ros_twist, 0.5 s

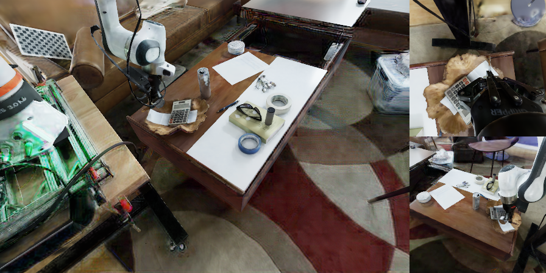R 344 132 111, -35 2 -93, -7 100 5, 2. Camera 159 -586 726, 32 53 -79, 77 -62 -10

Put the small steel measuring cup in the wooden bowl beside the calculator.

twist: {linear: {x: -0.030, y: -0.024, z: -0.030}, angular: {x: 0.00, y: 0.06, z: -0.04}}
gripper: {position: 0.000}
